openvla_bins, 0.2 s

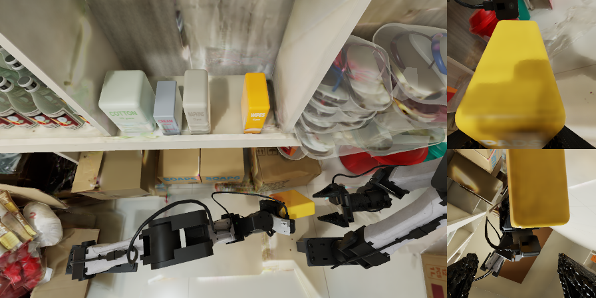R 323 196 672, -94 21 27, 25 96 12, 82. L 225 221 744, 83 -18 52, 10 98 18, 41. Camera 1038, 1 -40 -92

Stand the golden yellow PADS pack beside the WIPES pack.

141 128 118 125 123 124 223 133 121 112 128 140 121 0
